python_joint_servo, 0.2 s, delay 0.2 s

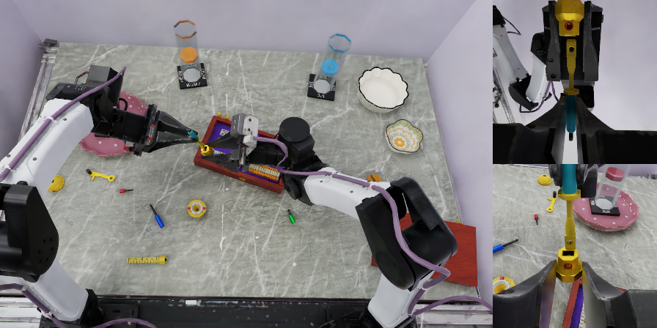R joints 32 112 57 49 -52 -13, 345 61 148, 10 99 -5, 99 -10 14, 25. L joints -6 106 84 -60 65 -90, 340 100 221, -3 -91 -42, 98 -10 15, 9. Camera 11 12 851, 40 -4 -92, 1 -100 5
right.servo_j([0.561, 1.951, 0.990, 0.856, -0.911, -0.225])
right.gripper.move(0.025)
left.servo_j([-0.099, 1.853, 1.459, -1.039, 1.132, -1.566])
left.gripper.move(0.009)

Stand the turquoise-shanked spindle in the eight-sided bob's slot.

right.gripper.move(0.011)
left.servo_j([-0.103, 1.861, 1.455, -1.045, 1.147, -1.561])
left.gripper.move(0.000)
